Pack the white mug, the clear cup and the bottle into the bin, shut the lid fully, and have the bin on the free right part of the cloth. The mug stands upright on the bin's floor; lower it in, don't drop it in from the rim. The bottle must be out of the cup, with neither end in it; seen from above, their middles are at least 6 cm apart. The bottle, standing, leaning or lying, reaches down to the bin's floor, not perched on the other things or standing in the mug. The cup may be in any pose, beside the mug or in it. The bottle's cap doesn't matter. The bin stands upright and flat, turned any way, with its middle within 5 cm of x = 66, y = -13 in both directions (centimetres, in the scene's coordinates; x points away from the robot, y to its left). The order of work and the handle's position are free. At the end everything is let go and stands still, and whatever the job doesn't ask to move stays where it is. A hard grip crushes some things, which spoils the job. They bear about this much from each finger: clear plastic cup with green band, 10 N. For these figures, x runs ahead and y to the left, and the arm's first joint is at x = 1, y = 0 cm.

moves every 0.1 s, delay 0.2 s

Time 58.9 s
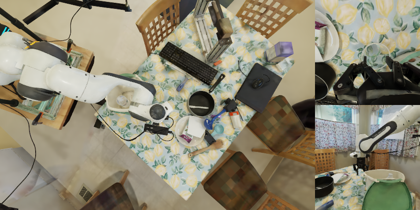C581 R497742268499600500401499517057e394627302

R503508499
R504509498
R505508498
R505509497
R506509497
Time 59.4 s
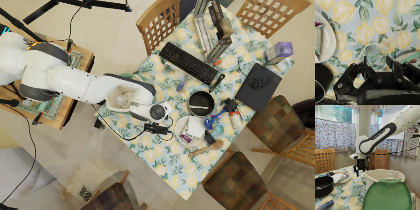C581 R496745269498600501401498517057e394628302

R506508497
R506507497
R507507496
R507506496
R507507496
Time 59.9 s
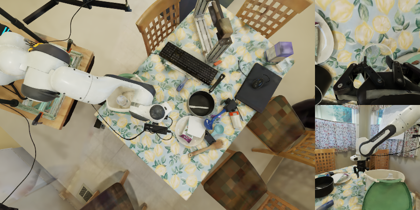C581 R496748269498600501401498517057e395629302

R507507496
R507507496
R508507496
R508507496
R507508496
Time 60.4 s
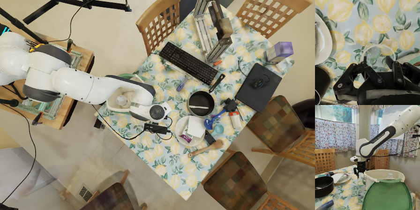C581 R495750269498600501401498517056e395631302

R506509496
R506510496
R505512496
R505513496
R504514497
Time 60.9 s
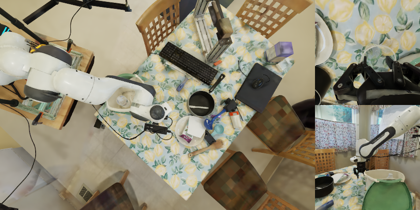C581 R496751269498600501401498517056e395631301

R504515497
R500500500500500500500
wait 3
R499477501
R499455501
R496434503500502500500
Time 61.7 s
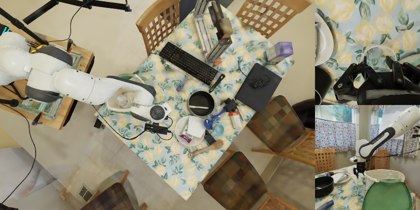C581 R497751269499600501401499517056e395631302

R491419504
R486414507501503501500
R481415509501503502500
R479418510501504502500
R479421510501504501500
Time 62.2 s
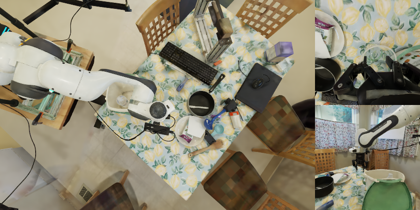C581 R499729269501600501402501519056e391621303

R476425513500504501500
R472427516500504501500
R461438526500505501500
R451447535500505501500
R446466539500505501500
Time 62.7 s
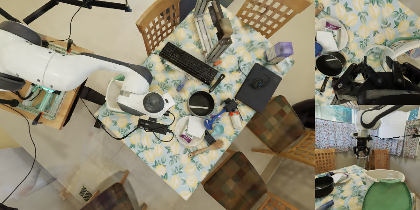C581 R495700273501600501403501524056e382606307

R444480539500504502500
R445489536500504501500
R460495524
R463498522499503498500
R464500524499503497500
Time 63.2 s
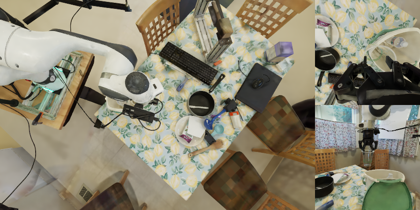C581 R481690285498600502404498529056e370592314

R461500528499503497500
R470498522499502497500
R474508518499501497500
R479520514499501497500
R481530513499502497500
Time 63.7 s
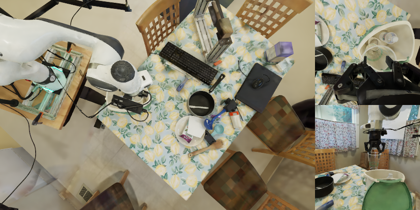C581 R469692296498600502405497532056e360585319

R487538509500501497500
R494541505500501497500
R500540501
R504531499
R506527498
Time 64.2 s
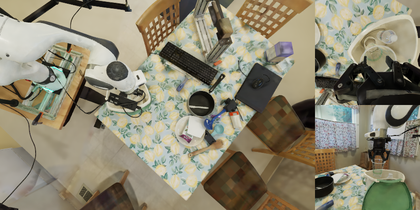C581 R462705300498600502406498533056e359585320

R507522497
R507520496
R507517496
R507515496
R507512495
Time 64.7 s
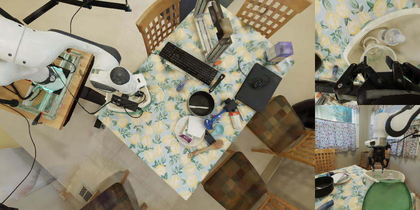C581 R462716301499600503406498533056e364587318

R506510495
R506508495498499498500
R506508495498499498500
R506508494498499498500
R506506494498499498500
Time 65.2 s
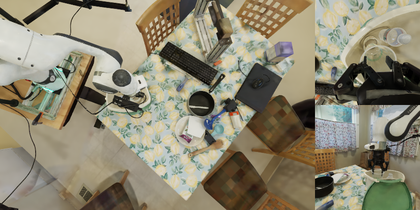C581 R463720301499600503406498534056e366589317

R505503494498499498500
R506500494497499498500
R506499494497499498500
R506498494497499498500
R506498494497499498500
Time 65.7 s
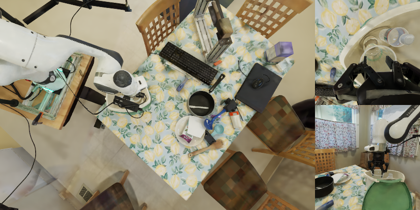C581 R463723301499600504406497534056e367590317

R504499494
R503499496
R502499498
hold
hold
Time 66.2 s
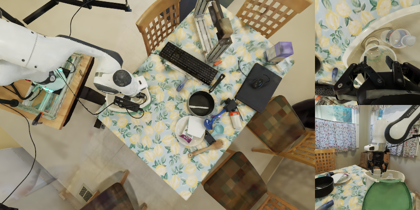C581 R464722300500600501406500533056e367590317

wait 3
R499503500
R498505500501500501500
R497506500
R496509501
R496510501501500502500
R496509501
R496510501
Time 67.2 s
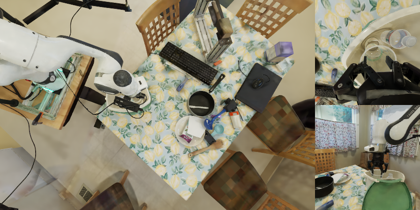C581 R463723300499600501406499533056e368590317

R497510501
R498509501
R499509501
R499510500
R499509500
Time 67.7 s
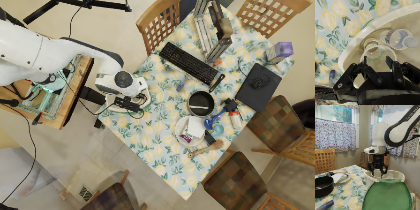C581 R462726300498600502406498533056e369591317

R499510500
R499510500
R499509501
R498510501
R498510501
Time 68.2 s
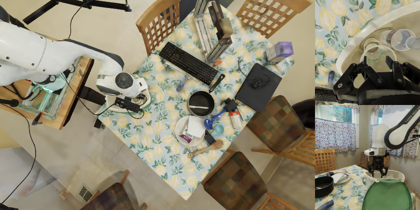C581 R462729300498600502406498533056e371592316

R498509501
R498510500
R497511500
R498510500
R498510500
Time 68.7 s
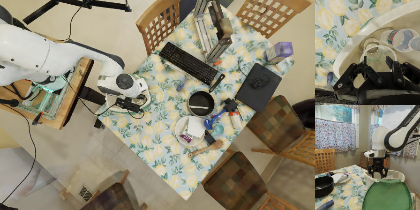C581 R462732300498600502406498533056e372594316

R497510501
R498509501
R498507500500500500489
R498505500500500500489
R498503500500500500492
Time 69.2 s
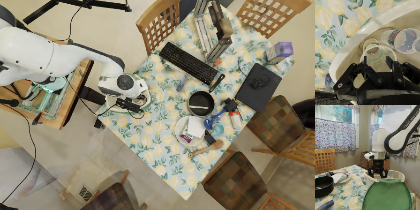C581 R462735300498600502406497533056e374595315

R498502500
R498502501
R500500500
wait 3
R500480500500502500500
R500460500500503500500
R499450500500510500500
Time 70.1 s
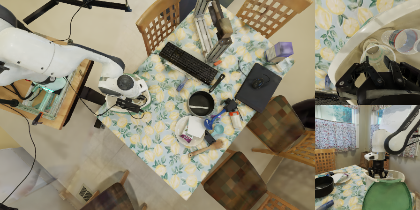C581 R462736300498600502406498533045e374595315

R496446501500517501500
R493450502501522502500
R492456503501524502500
R490465500502525502500
R489471497502526502500
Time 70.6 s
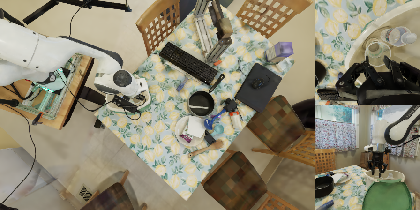C581 R464722298501600500412501548045e368590317

R488478492503526502500
R487482488503526502500
R486487484503526502500
R485491482503526502500
R485493481503526502500
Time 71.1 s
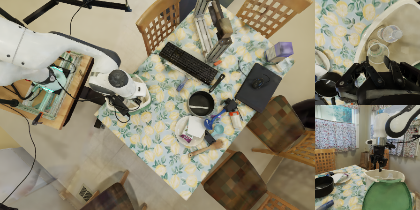C581 R463714293501600499432502573045e363587318

R485494481503525501500
R488494490503518501500
R488494491503517501500
R489495493503516501500
R489495492503516501500
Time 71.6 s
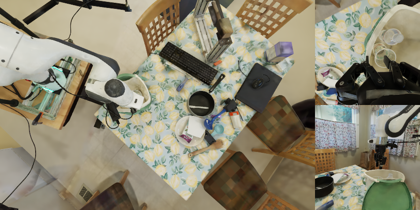C581 R460713284501600498456502590045e363587317

R490495496503511501500
R491495497503510501500
R492495498503509501500
R492495497504510501500
R492495497504510500500
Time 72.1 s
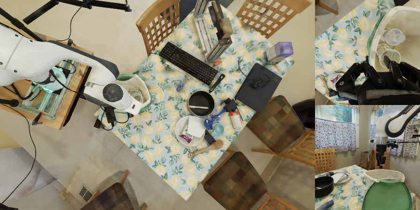C581 R458713279500600497471503596045e362587317

R492495496503510500500
R492495497503509501500
R494495500503506501500
R495495503503504500500
R495495504503502500500
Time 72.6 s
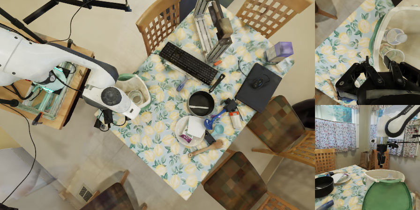C581 R457713276500600497481503598045e362587316

R495496505503501500500
R495496505503501500500
R495496504503501501500
R495496504
R496497503
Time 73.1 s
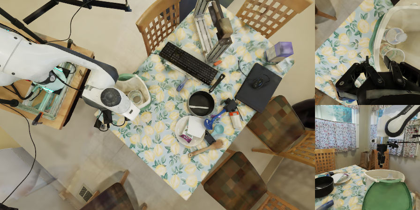C581 R457713276501600498484502599045e362587316

R497498503
R499500502
hold
hold
hold
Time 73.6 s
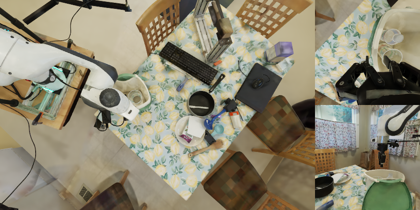C581 R456712277500600500485500599045e361586316

hold
hold
hold
hold
R499516500
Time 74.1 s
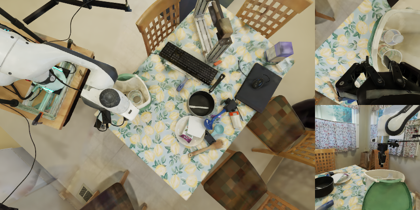C581 R456712277500600500484500599045e361586316

R498530501
R499530500
R503537498
R506540497
R507534497
R508527497
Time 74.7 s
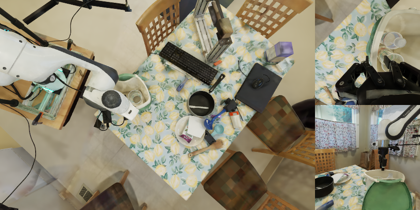C581 R453720278498600501484499599045e364588315

R508517497499500497460
R508509497499500497460
R508504496499500497460
R508503496499500497468
R508503497499500497477
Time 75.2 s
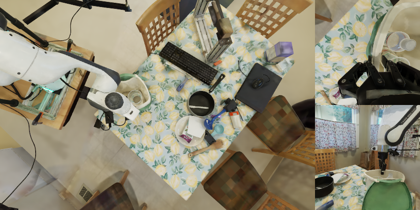C581 R453727278498600501484498599028e368591314

R507503497499499498480
R506491497501499498480
R505479498503499499480
R510473486504496500490
R515467474504492501490
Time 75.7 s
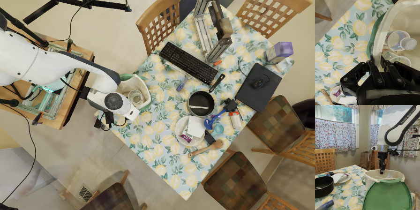C581 R454727278499600502484498599020e368591313

R513469475504493501490
R519475470503493501490
R524482468503491501490
R527487467502490502490
R529489464502489502490
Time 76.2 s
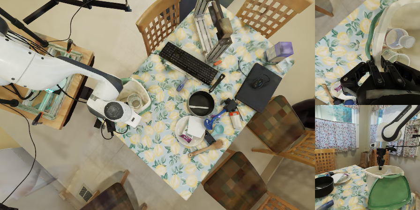C581 R457721269500600504475496597020e368592310

R530489461502489502490
R529488461502489502490
R529487459502489502490
R530487458502488502490
R529487459501488502490
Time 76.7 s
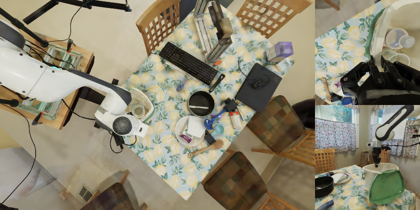C581 R465722255499600504461496592020e375600304

R529487458501488502490
R529488458501488502490
R527488459501488503490
R525492462500490503490
R521495467500491503490
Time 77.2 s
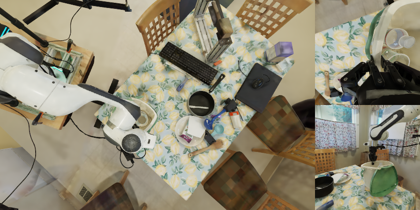C581 R474722240500600505447496585020e381610296

R517497473500493503490
R514496479500494503490
R510493485500496503490
R506492490499498503490
R504494492498499503490
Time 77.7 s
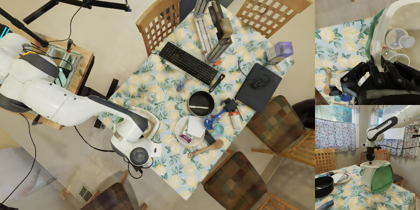C581 R480725230499600506439495579020e386622290

R502496494498499503490
R501498495498499503490
R500501495498500503490
R499503496498500504490
R499502496498500504490
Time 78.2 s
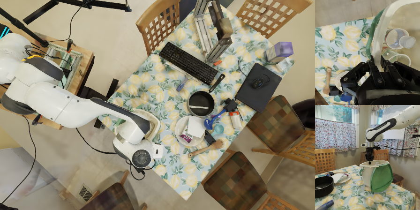C581 R482726228499600506438495578019e387627289

R499502496498500503490
R499502496498500503490
R498502496498500503490
R498502496498500503490
R498502496498500503490
R498502496498500503490
R498502497499501503490
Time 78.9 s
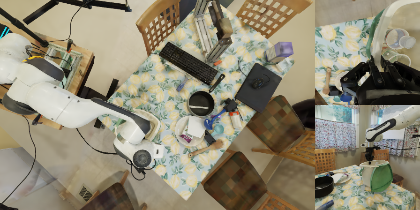C581 R483727228499600506437495578019e387627289

R498502497
R497502497
R497502498
R497502499
R497502499
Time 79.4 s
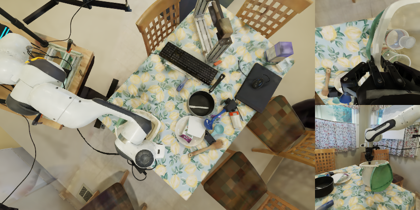C581 R483727228497600505437494577019e388630288

R497502499
R497502500
R497502500500500500528
R497502500500500500528
R497502500500500500527
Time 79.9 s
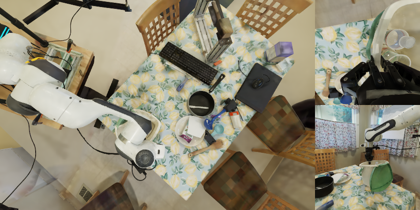C581 R483727227497600505438494578019e388630288

R500499501500500499518
R504471504503501497510
R505445506506502494500
R493434500512504491500
R480432496518506488500
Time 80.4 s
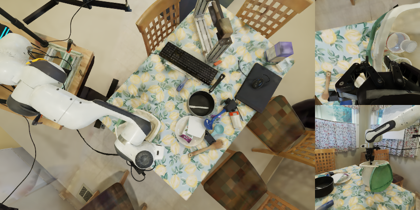C581 R481727226496600505438494578047e387629287

R467450490520506486510
R459470488521504486510
R460486493519503487507
R461492497519502487505
R464492499518502487506
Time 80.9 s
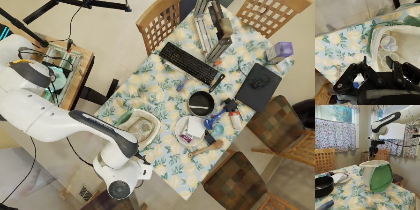C581 R473710217510597520446488583057e378621281

R467489499517502487500
R466487497517502487506
R465485495517503486505
R469485496516503486500
R467488498517504484504
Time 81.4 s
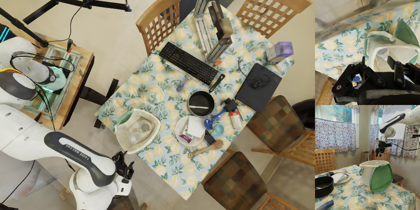C581 R457711210524590538450478584066e367618273

R466491500519504482505
R477492504515502485500
R478497509516503484500
R480502514517505483500
R481510524519506481500
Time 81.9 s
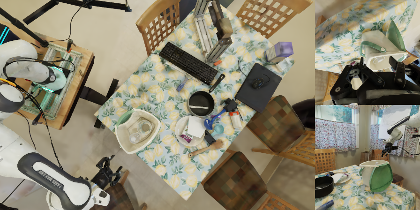C581 R442711206539576552453468582073e356618266

R480515529520507480500
R487510525515505484500
R491510529514505484500
R495510532514505484500
R497508532513505485500
